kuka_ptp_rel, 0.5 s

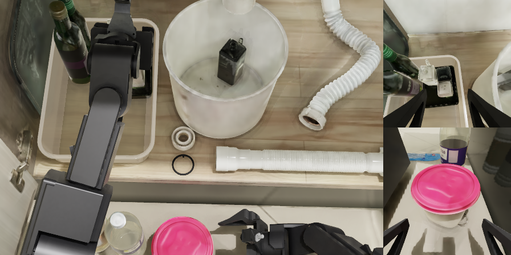R joints -32 24 75 -54 -10 39 -29, 339 -40 113, 1 92 -40, 100 -1 0, 99. L joints 44 -4 -17 76 7 12 -70, 650 153 442, 75 0 -66, -4 -100 -5, 54. Camera 107 22 1234, 42 1 -91, 3 -100 0

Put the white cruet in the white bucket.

R: GRIP(99.5)
L: PTP_REL {A1 8.08, A2 1.40, A3 0.70, A4 -22.39, A5 -4.67, A6 2.43, A7 -0.17}
L: GRIP(55.3)
